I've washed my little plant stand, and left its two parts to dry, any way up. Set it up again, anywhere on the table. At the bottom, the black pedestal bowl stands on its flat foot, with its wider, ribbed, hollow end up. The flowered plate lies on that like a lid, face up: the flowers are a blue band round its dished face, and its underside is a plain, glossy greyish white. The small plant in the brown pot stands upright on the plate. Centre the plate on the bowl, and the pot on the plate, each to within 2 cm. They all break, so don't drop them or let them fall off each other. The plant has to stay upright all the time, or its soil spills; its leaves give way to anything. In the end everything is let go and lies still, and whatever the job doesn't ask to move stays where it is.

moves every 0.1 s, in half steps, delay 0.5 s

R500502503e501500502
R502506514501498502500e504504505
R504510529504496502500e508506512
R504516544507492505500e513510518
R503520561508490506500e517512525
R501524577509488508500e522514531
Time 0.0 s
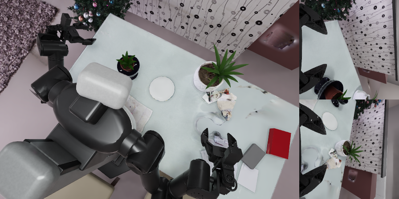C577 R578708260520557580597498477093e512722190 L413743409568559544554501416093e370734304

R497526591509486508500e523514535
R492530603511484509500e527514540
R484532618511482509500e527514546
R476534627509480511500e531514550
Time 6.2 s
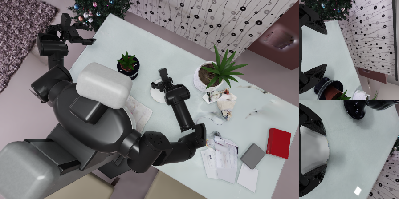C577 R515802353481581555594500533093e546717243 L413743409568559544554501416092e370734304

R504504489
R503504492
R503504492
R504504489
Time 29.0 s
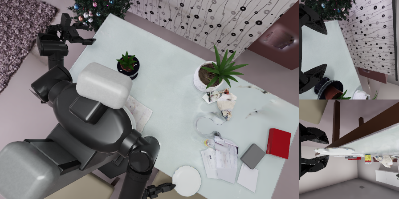C577 R538798177596518523517402504036e473701171 L413743409568559544554501416092e370734304

R500504500500500503481
R500504500498500501481
R500504500498500501481
R499496498
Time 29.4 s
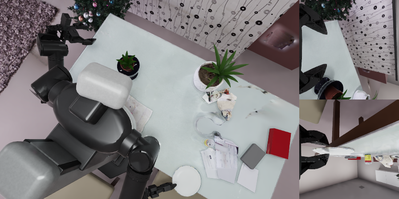C577 R539798178596518523517402504026e473701171 L413743409568559544554501416092e370734304

R499490498
R500480500
R500470500
R502474499
R502488499e509490492
R502494499e512498495
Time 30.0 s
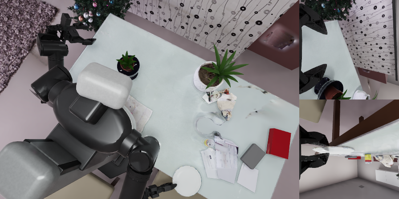C577 R540797178596517523516401505021e473700171 L413743409568559544554501416092e370734304

hold
hold
hold
hold
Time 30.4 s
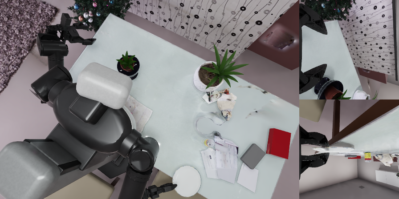C577 R540794178596518523517402505019e472696169 L413743409568559544554501416092e370734304

R501488502
R504476502
R507470499
R509470498
R510470496
R511470498
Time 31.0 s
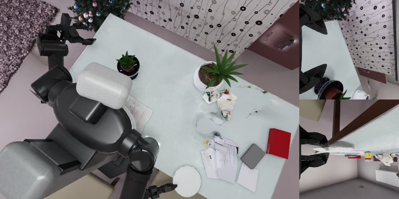C577 R540793178596518523517402505019e473695168 L413743409568559544554501416092e370734304

R513470499
R513468499
R511468498
R510474496
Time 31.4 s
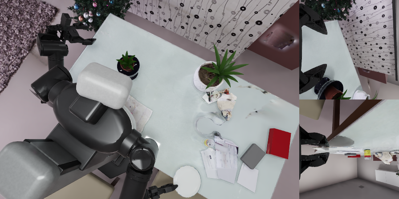C577 R540788179596518524517402505017e473690166 L413743409568559544554501416092e370734304

R513476499
R514472501
R517468501e515474490
R517468501e518472490
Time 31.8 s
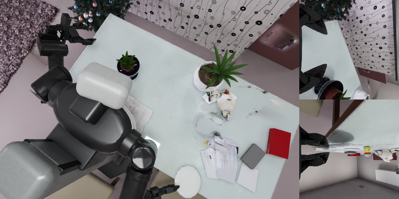C577 R542782179595518524517402505015e473684164 L413743409568559544554501416092e370734304

R514468504
R513468502
R518468500
R517472501
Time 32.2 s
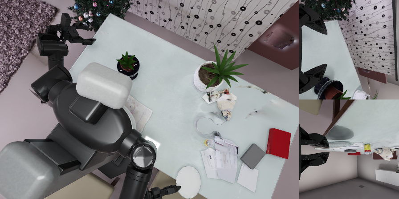C577 R544778179596518523518402505014e473679163 L413743409568559544554501416092e370734304

R510484499
R504492499
R504496499
R504496499
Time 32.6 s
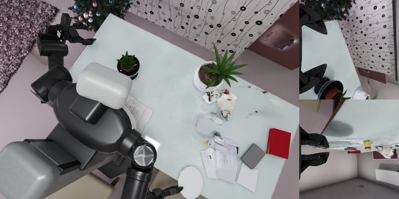C577 R545773180595518523518402505014e475675161 L413743409568559544554501416092e370734304

R504496499
R504496499
R504496499
R504496499
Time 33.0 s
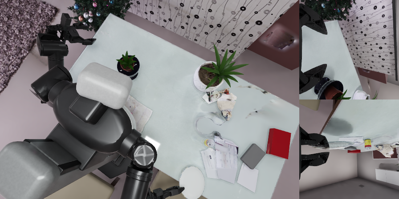C577 R547770180595518523518402505014e475672161 L413743409568559544554501416092e370734304

hold
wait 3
L507504496500504500500e496498498
L526514485501516502500e488494495
L552528465501530504500e475490490
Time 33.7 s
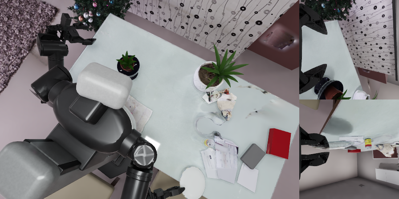C577 R547769180596518523517402505014e475672161 L413743409568559544554501416092e370734304

L570542443500542503500e466484485
L581548423502550499500e457478482
L582552406500552494500e453474480
L578548392496550490500e453472480
L567540385495546486500e456470483
L552530390494538484500e459470483
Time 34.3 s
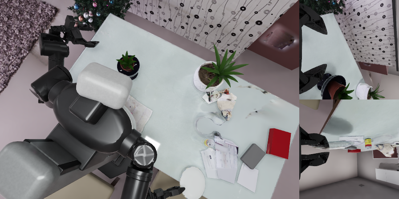C577 R547769180596518523517402505014e475672161 L421746404574558534540503408092e367732303

L537522403491530484500e464474486
L525514425492520485500e474478491
L511510455495510491500e483486493
L501508480e493494498
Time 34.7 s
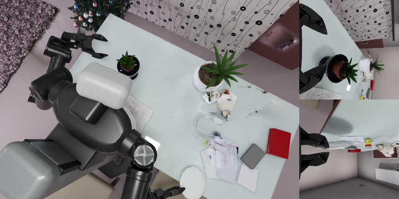C577 R547769180596518523517402505014e475672161 L438753385585552506505503400092e358727299

L499504496
hold
hold
hold
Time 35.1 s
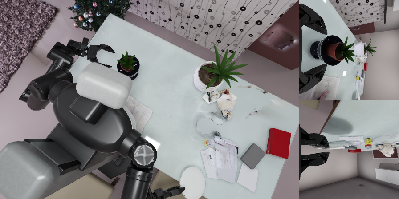C577 R547769180596518523517402505014e475672161 L445755369590542488487500401092e352723297

R505492506 L509504498
R512484514 L516506497
R516480515500500503490 L520506498
R515480514 L521506500
R515480514 L520506498
R513482515500500503490 L520506498
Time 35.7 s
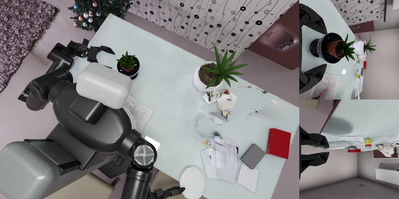C577 R547769180596518523517402505014e475671161 L446757366590541486485499401092e351722297

R515480514e517476495 L520506498
R511484509e516480497 L516504500
R511484512 L516506500
R512482514500500503490 L518508500
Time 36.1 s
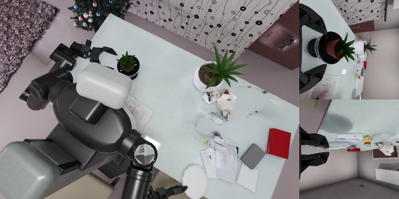C577 R550765183596518523518402505014e476667160 L449758366590541486485499401092e352723297

R515480517 L521508500
R515480514498498501490 L521506500
R515480514500500503490 L520506498
R515480514 L520506498
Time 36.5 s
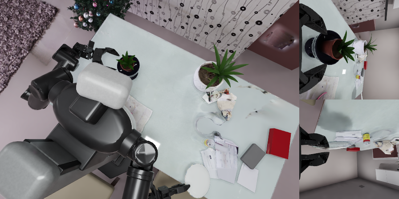C577 R553761185595519523519402505014e478663160 L452759365590541486485499401092e353724298

R515478517498500501490 L521508500
R511484509 L517506501
R511484509500498503490 L513504499
R512484511 L513504499
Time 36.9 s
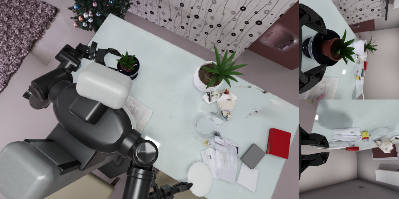C577 R556757188595521523520402505014e479659160 L456761365590541486485499401092e355725299

R515480517 L516504500
R515480517498500501490 L516506500
R515480514 L516506500
R515480514500500503490 L516506500
